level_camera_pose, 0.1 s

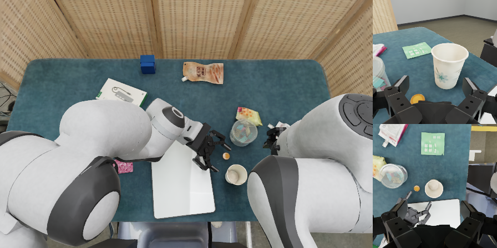R 229 566 109, 1 100 1, 0 1 -100, 85. L 155 806 170, 79 38 -48, -53 3 -85, 85. Camera 869, 2 93 36, 100 -2 0
R557641277501600501500501400085 L539701292579538452447503415085

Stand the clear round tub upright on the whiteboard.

L538697307591532474473500404085
